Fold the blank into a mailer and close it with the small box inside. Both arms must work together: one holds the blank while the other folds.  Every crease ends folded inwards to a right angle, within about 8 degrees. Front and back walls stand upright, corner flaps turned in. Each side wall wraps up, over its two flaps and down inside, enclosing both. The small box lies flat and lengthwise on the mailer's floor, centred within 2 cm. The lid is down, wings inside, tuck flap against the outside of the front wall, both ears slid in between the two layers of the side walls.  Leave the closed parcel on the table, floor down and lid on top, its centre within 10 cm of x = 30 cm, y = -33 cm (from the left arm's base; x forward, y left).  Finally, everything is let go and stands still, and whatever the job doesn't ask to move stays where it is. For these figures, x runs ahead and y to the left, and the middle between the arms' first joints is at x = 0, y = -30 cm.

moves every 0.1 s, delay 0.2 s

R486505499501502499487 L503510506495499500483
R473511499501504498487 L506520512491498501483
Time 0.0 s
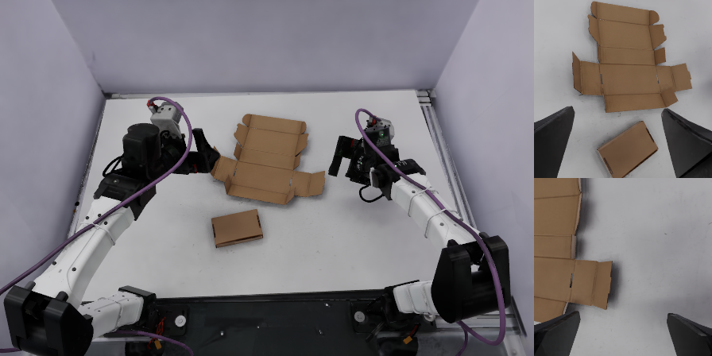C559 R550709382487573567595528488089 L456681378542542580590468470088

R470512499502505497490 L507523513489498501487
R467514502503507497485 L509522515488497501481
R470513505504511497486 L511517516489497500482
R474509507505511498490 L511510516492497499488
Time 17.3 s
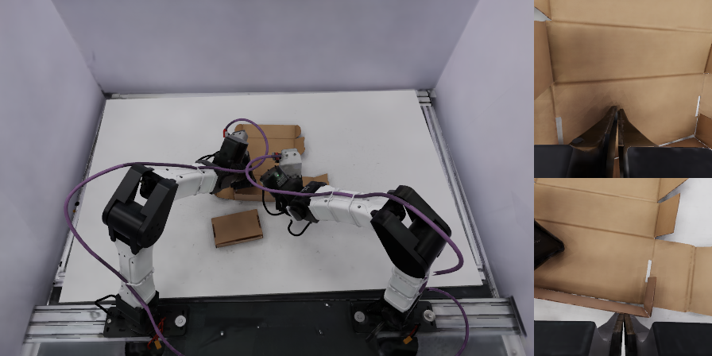C559 R508731375494571570600499510000 L485739392534575556592461496000

L499501499
hold
L499501499
R502500502
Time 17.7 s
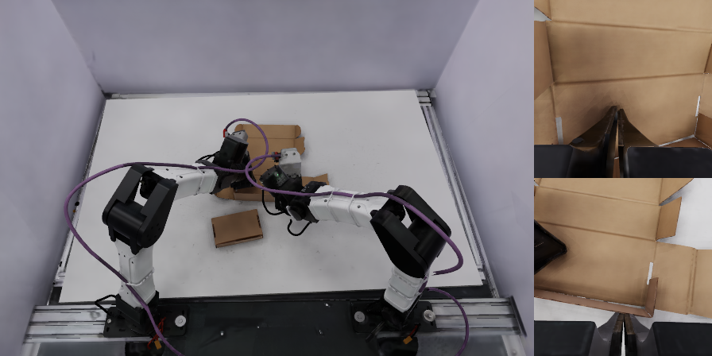C559 R508731375493571570599500510000 L485739392534575556592461496000

R502500503
R502500503
R502500503 L499501499
R502500502 L499501499
R502500502
hold
L499501499
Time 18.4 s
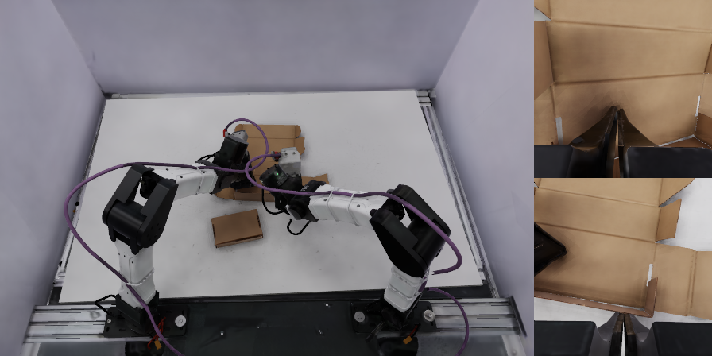C559 R508731376493571570599499510000 L485739392534575556592461496000

L499501499
L499501499
L499501499
L499501499
R498488494500500500514 L499501499
R496476489500500501509 L499501499
R498475491499501501509
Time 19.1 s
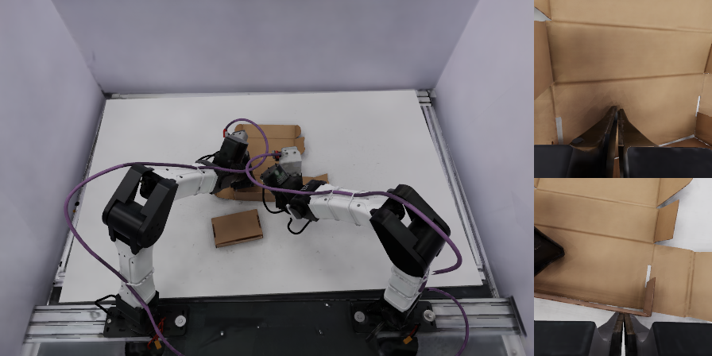C559 R508730376494571570600499510000 L485739392534575556592461496000

R501477493 L499501498
R510482506498502506507 L499501499
R519488518496503510507 L499501499
R522490525495503512505 L499501499
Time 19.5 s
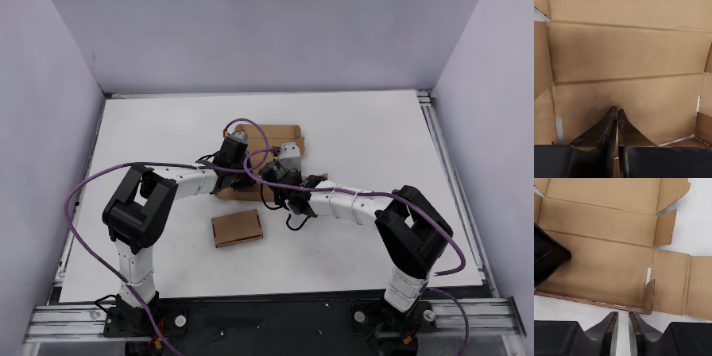C559 R507726377494571570599499510010 L485739393534575556592461496000

R522489531495503514508 L499501499
R513487531496499516507 L499501499
R509486533496498517505 L499501498
R502491522497497513500 L499501499
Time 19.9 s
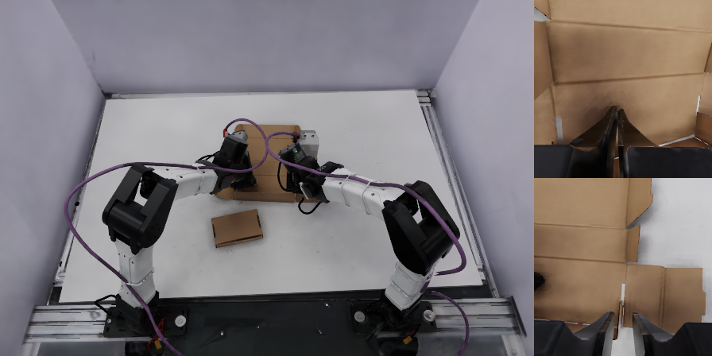C559 R517725386494574567600507501020 L485739393534575556592461496000

R503496522496496512508 L499501499
R504500522494496513508 L499501499
R509499529493497515506 L499501499
R508498523495498511500 L499501498
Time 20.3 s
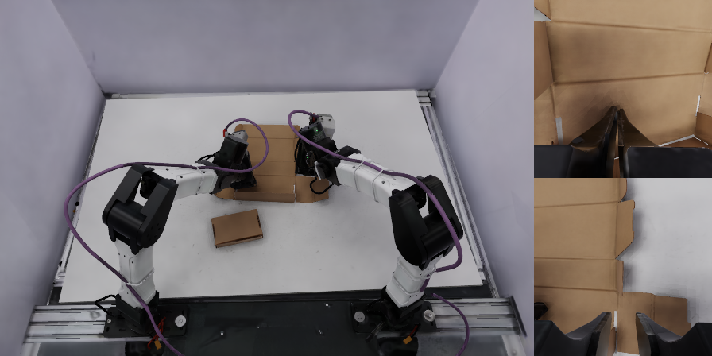C559 R522722396486574566598520498027 L485739393534575556592461496000

R507500521495497511506
R503502519494496512506
R505502526493496514505 L499501498
R505509532494498513500 L499501499
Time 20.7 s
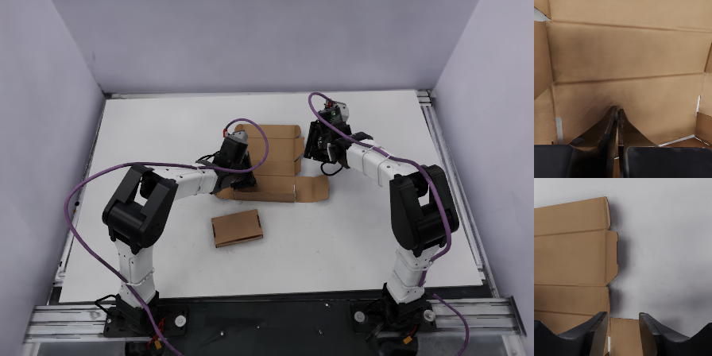C559 R528721407481574564595530495033 L485739393534575556592461495000

R500515532495498511500 L499501499
R490517523496497509500 L499501499
R484516517498496508500 L499501499
R484511515499497508500 L499501498
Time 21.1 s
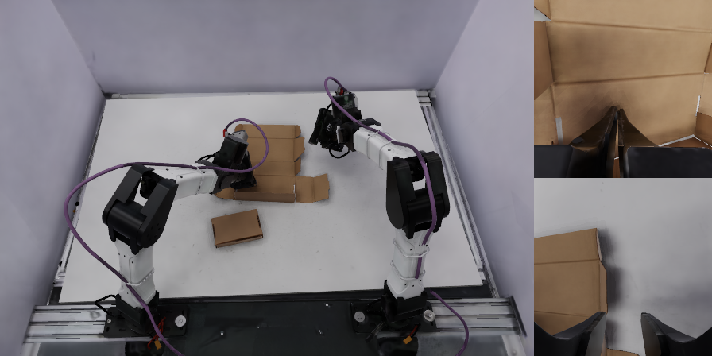C559 R533725419475574562592538491035 L485739393534575556592461495000

R480507511501498507500 L499501499
R478506508501498506500 L499501499
R474510502501498505500 L499501499
R472512500501499505500 L499501498
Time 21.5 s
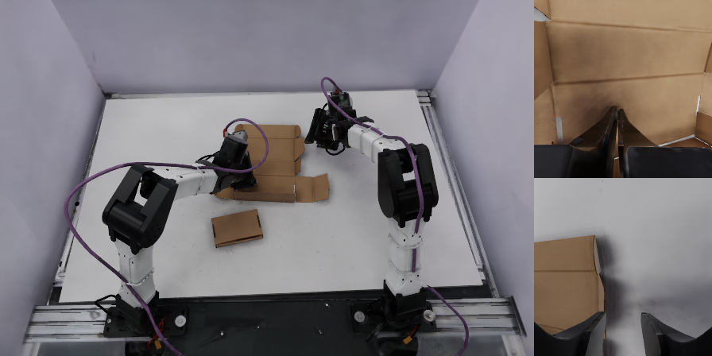C559 R530731424472575560591540492035 L485739393534575556592461495000

R472509499501499505500 L499501499
R474507498500499502500 L499501499
R478506498500499499500 L499501498
R481504498499500492500 L499501499
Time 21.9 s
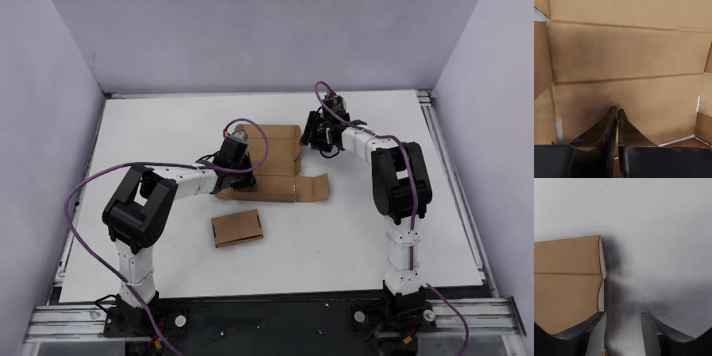C559 R526734425470574561591542493036 L485739393534575556592461495000

R482501498499500485500 L499501499
R483500496498500480500 L499501499
R486502493497499476500 L499501498
R494506490495499480500 L499501499
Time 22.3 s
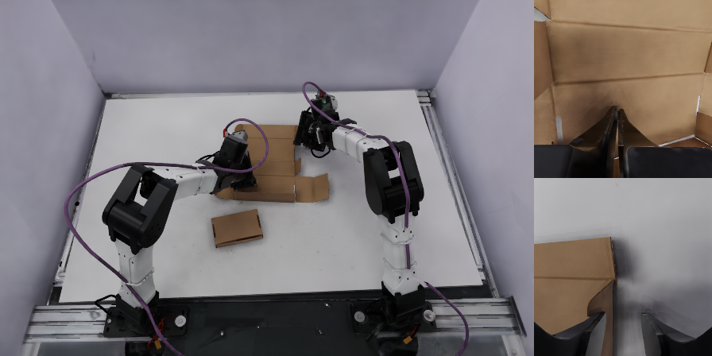C559 R521734427476575562594535494036 L485739393534575556592461495000

R499511488494500478495 L499501499
R502513486493500476495 L499501498
R500512488494500473492 L499501499
R495511487494499471500 L499501499
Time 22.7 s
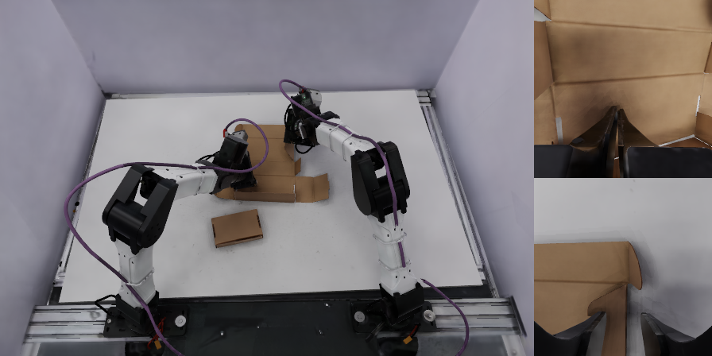C559 R517734428490578562598517494033 L485739393534575556592461495000

R498510485495499478479 L499501499
R503509485495499485481 L499501499
R509507485495500490487 L499501499
R508505489496500494500
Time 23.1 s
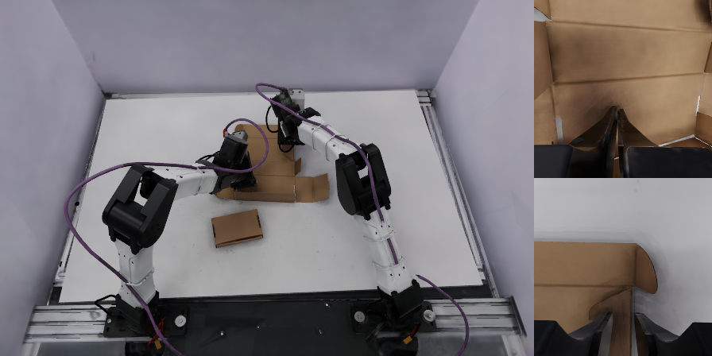C559 R514735428506579561600496496016 L485739393534575556592461495000

R506504491497500496500 L499501499
R504503492497500497500 L499501498
R503503492497500497500 L499501498
R502503493498500498492 L499501498
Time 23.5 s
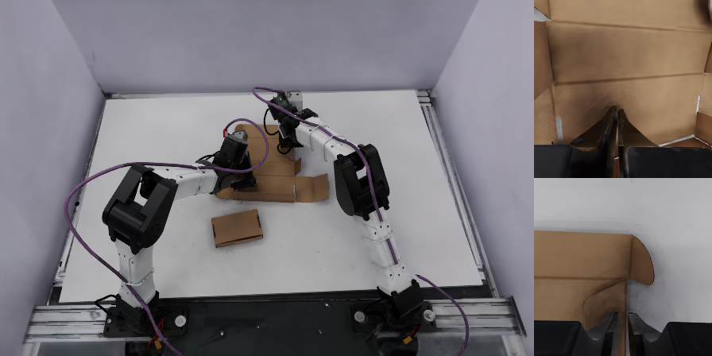C559 R515736426510580560600491496008 L485739393534575556592461495000

R501502496499500499492 L499501499
R500501498 L499501499
R500501498 L499501499
R500501498 L499501498
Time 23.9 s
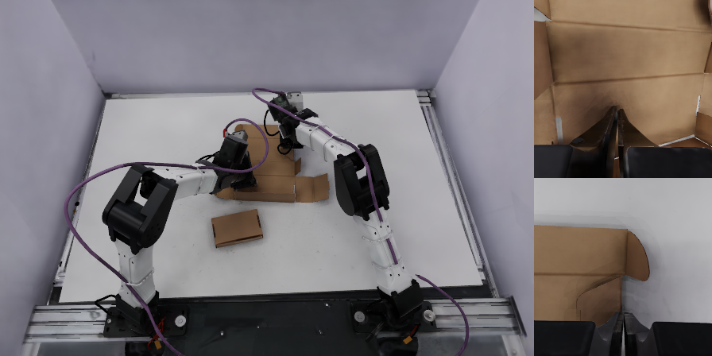C559 R517736425512580558599489495000 L485739393534575556592461495000

R499501498 L499501499
L499501499
R498497501 L499501498
R498497501 L499501499
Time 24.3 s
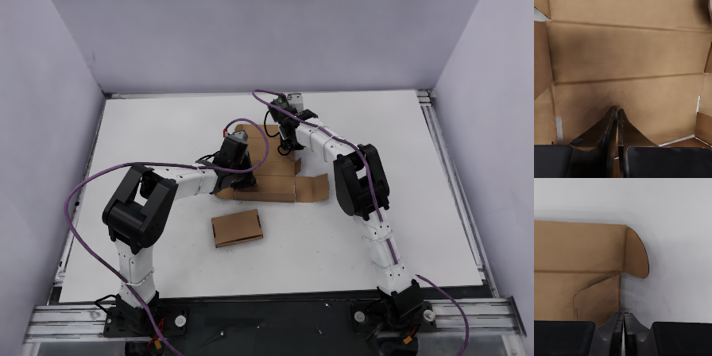C559 R517737424512581558599488496000 L485739393534575556592461495000

R498496501 L499501499
R498497501 L499501499
R498497501 L499501499
R498497501 L499501498
R499497501 L499501499
R499497501 L499501498
R499497501 L499501498
R498497501 L499501499
R498497501 L499501499
R499497501 L499501499
R499497501 L499501498
R499497500 L499501499
R499497500 L499501499
R499497500 L499501499
R500498500 L499501498
R500498500 L499501499
R500498500 L499501498
L499501499
L499501498
L499501499
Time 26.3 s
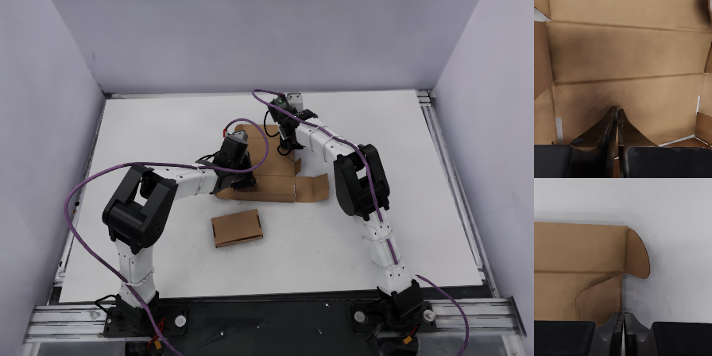C559 R517737425512580558599489496000 L485739393534575556592461495000

R500491496504500500500 L499501499
R500481493509500500500 L499501498
R499472489512500499500 L499501499
R496464491514500500500 L499501498
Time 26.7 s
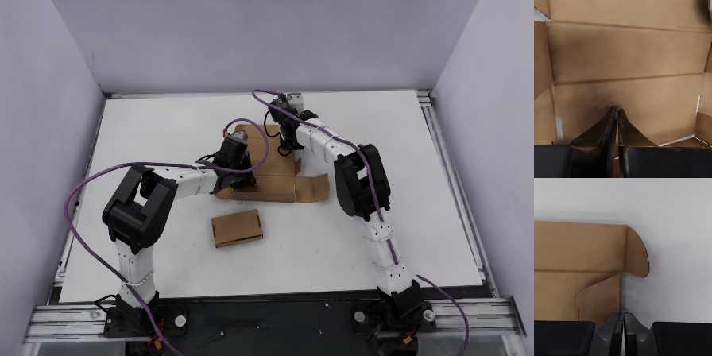C559 R517737423512580558599489496000 L485739393534575556592461495000

R495465491515501501500 L499501499
R497473487513501500500 L499501499
R500486488509502499500 L499501499
R500493492506502499500 L499501498
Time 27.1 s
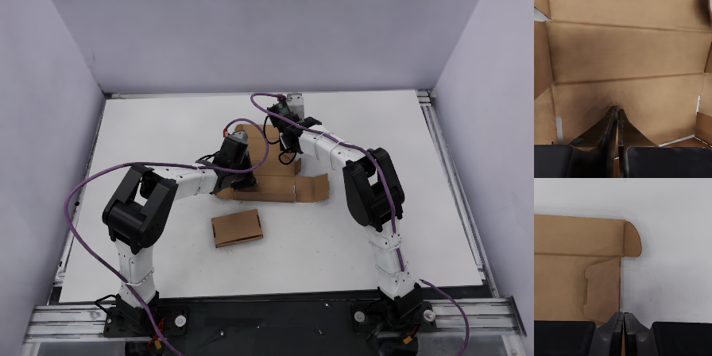C559 R516727417511573567599489496000 L485739393534575556592461495000

R500498496505502500500 L499501499
R502501496503502500500 L499501499
R502501495502502500500 L499501499
R499498495503502500500 L499501498
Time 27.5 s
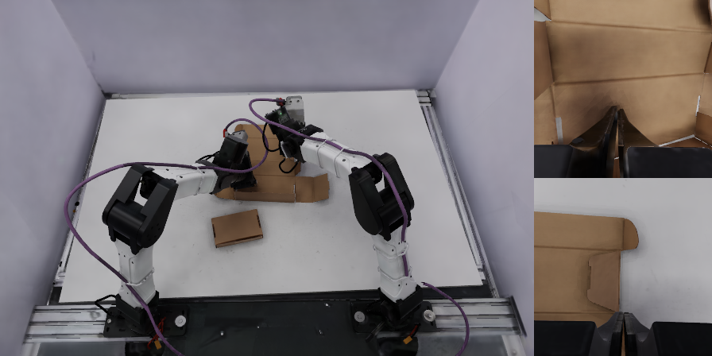C559 R516724413511569571599489496000 L485739393534575556592461495000

R499497496503502500500 L499501499
R499499498 L499501499
L499501498
R501502503 L499501498
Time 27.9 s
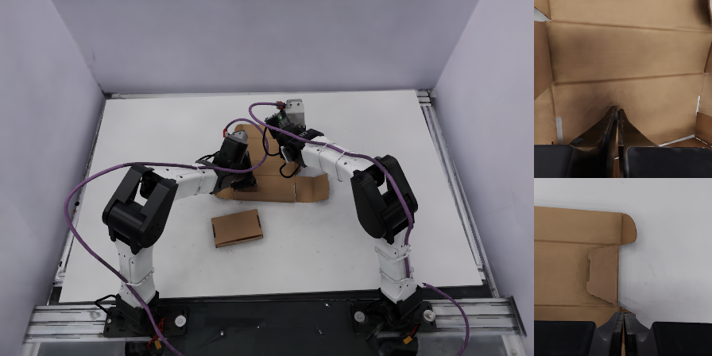C559 R516723411511568572599488496000 L485739393534575556592461495000

R502503502 L499501498
R501503502 L499501498
R501503502 L499501499
R501504501 L499501498
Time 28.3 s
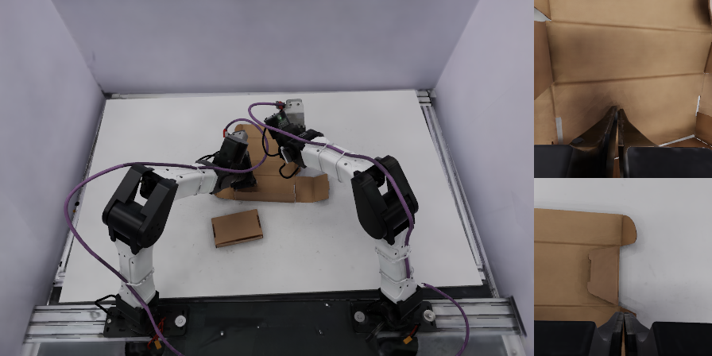C559 R516722411511567573599488495000 L485739393534575556592461495000

R501504501 L499501498
R500504500 L499501499
R500504500 L499501499
R500504500 L499501499
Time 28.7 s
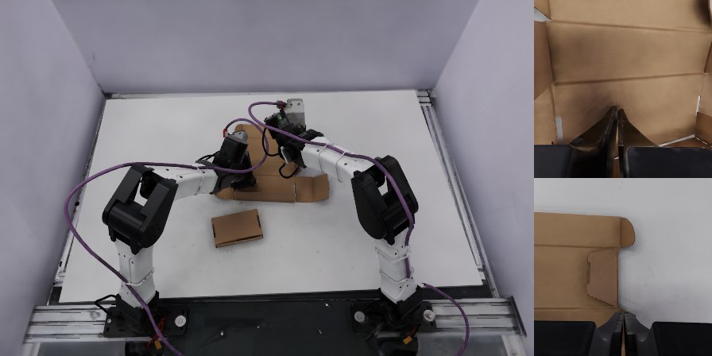C559 R516722411512567574599489494000 L485739393534575556592461495000

R500504500 L499501498
R500504500 L499501498
R500504500 L499501498
R500504500 L499501499
R500504500 L499501499
R500504500 L499501498
R500504500 L499501498
R500502500 L499501499
L499501499
L499501498
L499501499
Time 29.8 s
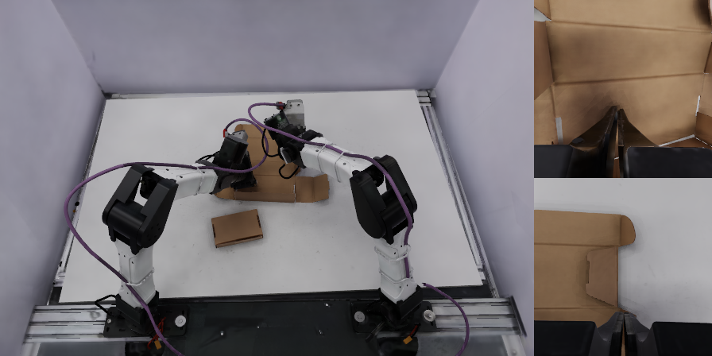C559 R516723411513567573599488494000 L485739393534575556592461495000

R496501507496500500518 L499501498
R491503513492500500518 L499501499
R487505519489500500534 L499501498
R487507518486500501520 L499501499
R491509513484500500531 L499501498
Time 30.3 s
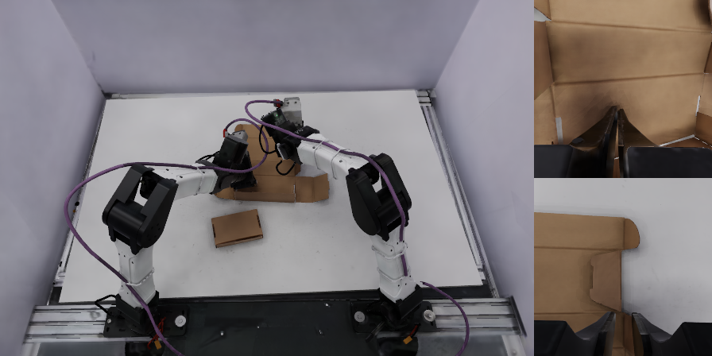C559 R513724414513568572599488494019 L485739393534575556592461495000

R494510512482500500519 L499501498
R499509503485500500513 L499501499
R504507494488500500500 L499501498
R508512489491500499500 L499501499
